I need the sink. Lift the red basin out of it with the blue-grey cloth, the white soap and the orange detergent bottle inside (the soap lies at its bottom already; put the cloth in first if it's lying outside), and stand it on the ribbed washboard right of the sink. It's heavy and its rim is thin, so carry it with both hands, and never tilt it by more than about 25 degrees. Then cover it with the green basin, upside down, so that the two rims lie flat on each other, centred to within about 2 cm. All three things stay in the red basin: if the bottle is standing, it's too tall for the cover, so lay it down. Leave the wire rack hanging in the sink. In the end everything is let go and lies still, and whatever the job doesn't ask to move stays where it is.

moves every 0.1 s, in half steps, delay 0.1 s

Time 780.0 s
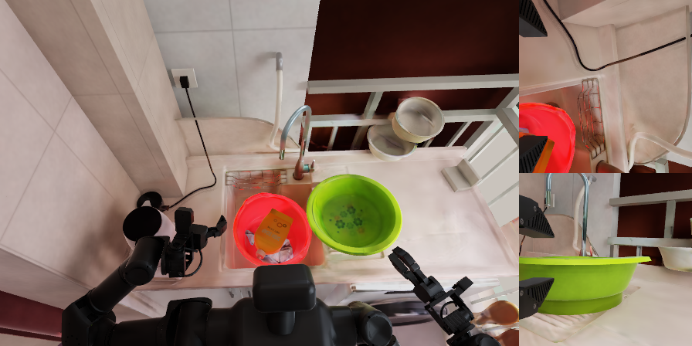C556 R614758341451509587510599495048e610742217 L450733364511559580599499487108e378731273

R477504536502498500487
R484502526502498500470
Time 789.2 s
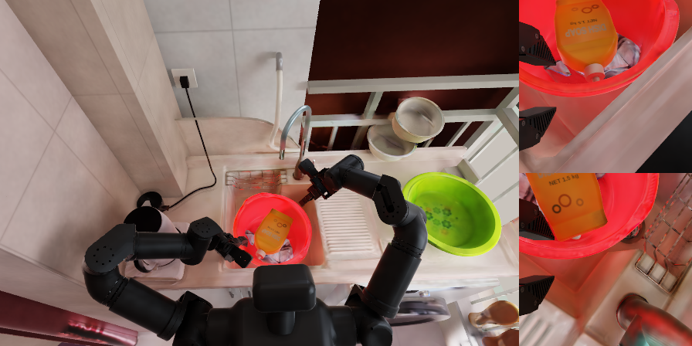C556 R545790406477596518575506566045e593679336 L477791350522594524435533432051e398681307

R482546502e500532518 L508542499496504502500
R491518495e505516508 L504514498
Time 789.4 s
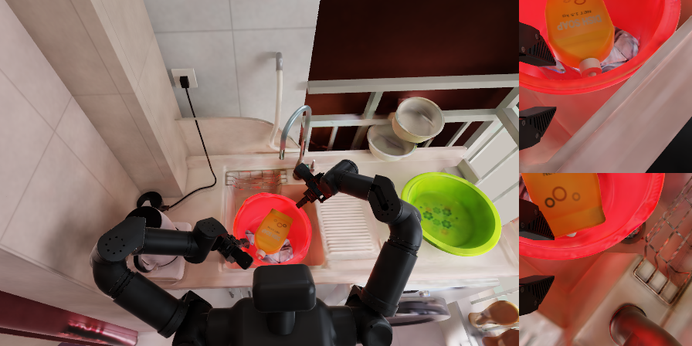C556 R543796406477596518573504568045e593682338 L477796350522595522433531432051e400682311

R494498501 L504502500
L504502498
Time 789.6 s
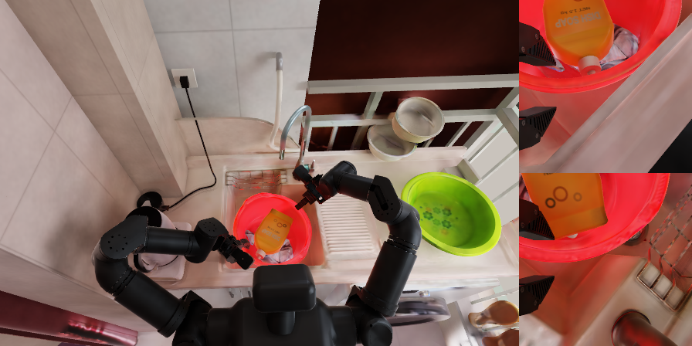C556 R543796406477596518573504568045e593683338 L477796350522595522433531432051e401682311

L504502498
L504502498
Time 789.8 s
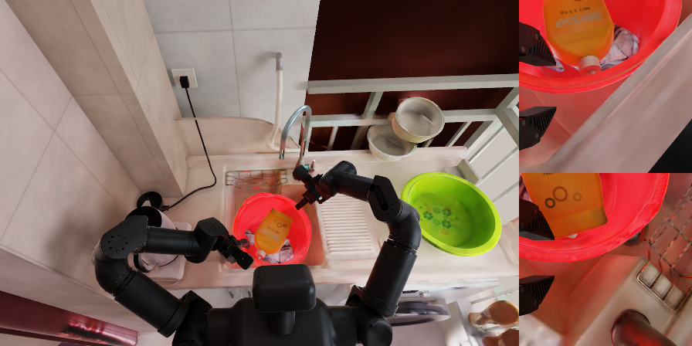C556 R542796407477596518573505568045e593683338 L477796350522595522433531432051e401682312

hold
hold
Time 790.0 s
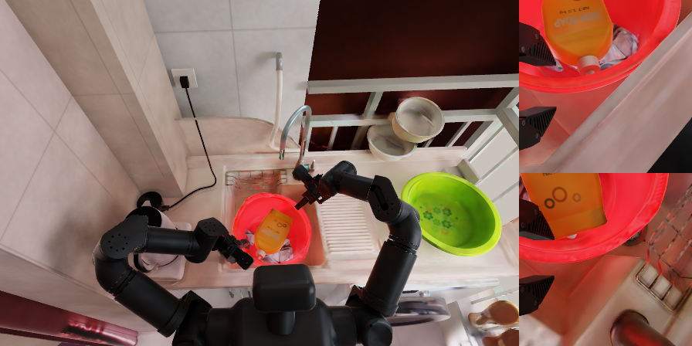C556 R542796407477595519573505568045e593683338 L478796350522595522433531432051e401683312

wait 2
R492526501498500498500 L507526505
R484550503496500498500 L513550511
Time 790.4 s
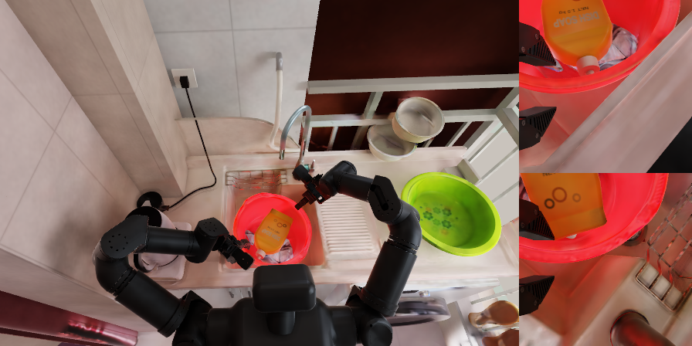C556 R542797407477596518573504568045e592684339 L478798350522595522433531433051e402683314

R480562502496498496500 L513558509498500500495
R480558502496500496500 L511554509498500500495
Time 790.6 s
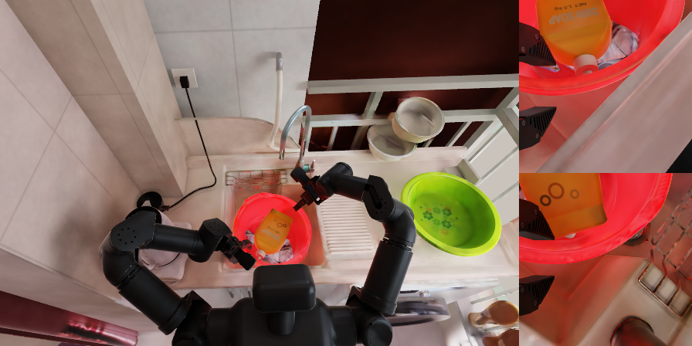C556 R540804407478596517573505568045e589687341 L480804351522595522433531433050e405686318

R486540501498500498485 L507540507500500500480
R492526503500500500485 L504526504500500502482
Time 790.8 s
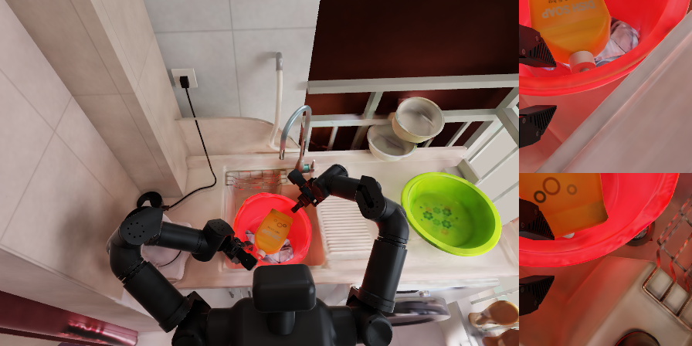C556 R539808407479596516573505568042e587690343 L481808352522595522433531433042e407688322

R496512504500500500460 L502512502500498502460
R498506500500498500466 L502504502500498500466
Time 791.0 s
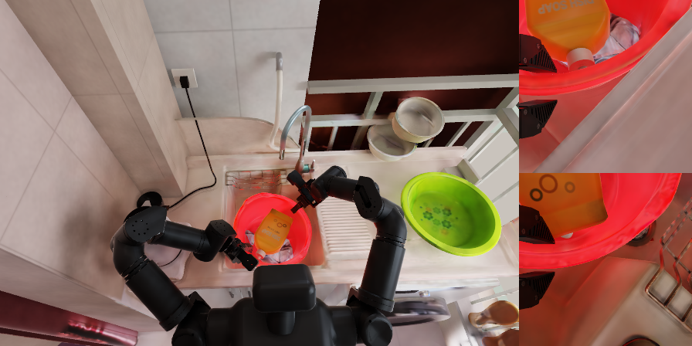C556 R538809408478596516573506568026e586691344 L482809353522595522433531433022e408688323

R500500502500498498476 L498502500498500500479
R502500502500498498476 L496500500500498500480
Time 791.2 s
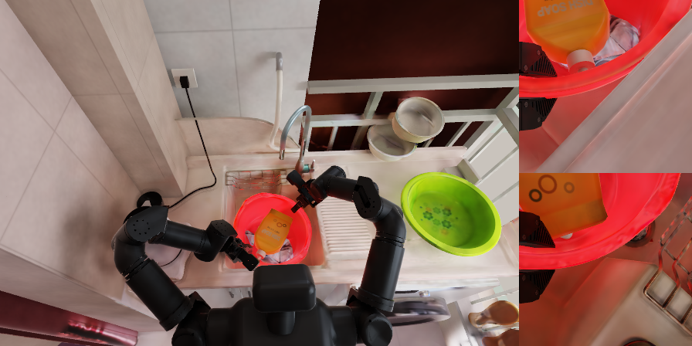C556 R538809408478596516573506568025e586691344 L482809352522595522432531433022e408688323

R503490506500500498476e506502499 L495490507500498500480
R503480508e506500497 L495480511
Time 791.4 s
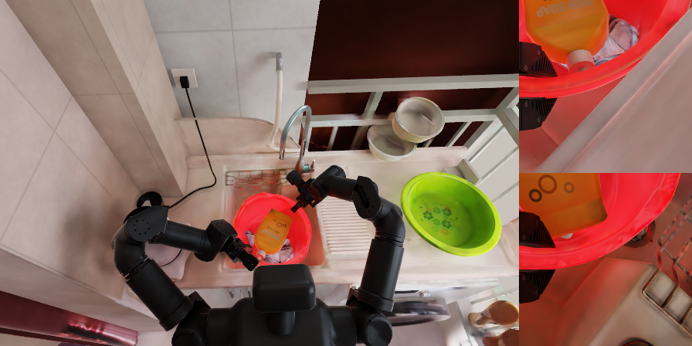C556 R538809407478597514573506568025e586692344 L482809352522595521432530433022e408688323

R501462514 L496464516
R502450520 L496454520
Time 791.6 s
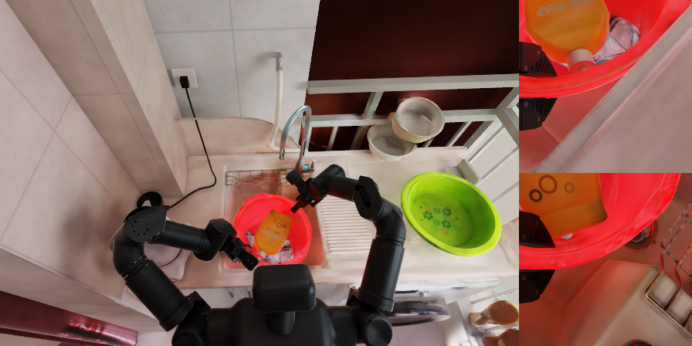C556 R538807407479597513573507568025e586691344 L481807352522596520432529433022e408686321

R504462518 L498468518
R503480514 L499486514
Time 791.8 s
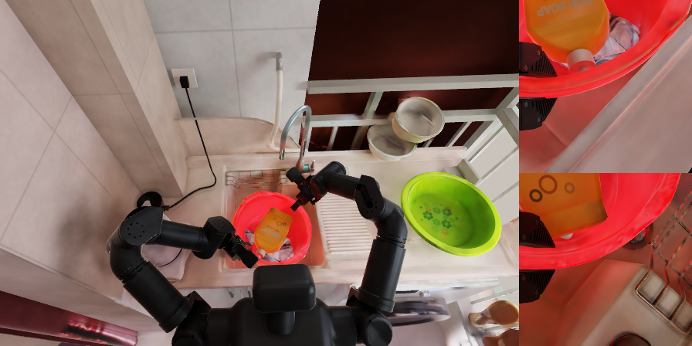C556 R537804408478597514573506568025e586689343 L481803353522595521432530433022e407685320

R505492510 L499494508
R505492510 L499494508
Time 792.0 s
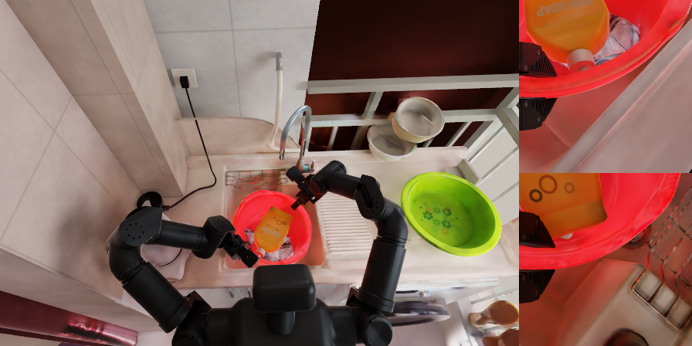C556 R537803408478597514573506568025e586689343 L481803353522595521432530433022e407685320

R505492510 L499494510
R505492510 L499494510
R505492510 L499494508
R505494508 L499496508
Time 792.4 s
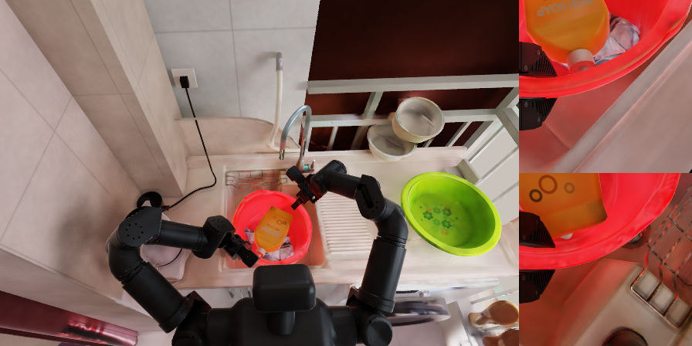C556 R538803409478596515573506568025e586689343 L481803353522595521433531433022e407685320

R504498504 L498498504
hold
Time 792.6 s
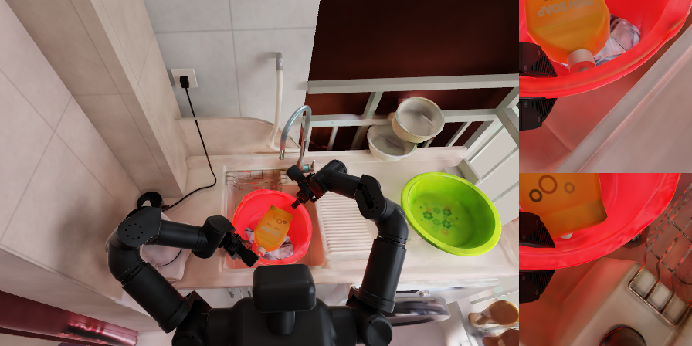C556 R538802409478596515573506568025e586689343 L481802354522595522433531433022e407685319

hold
hold
R504476500 L498476502
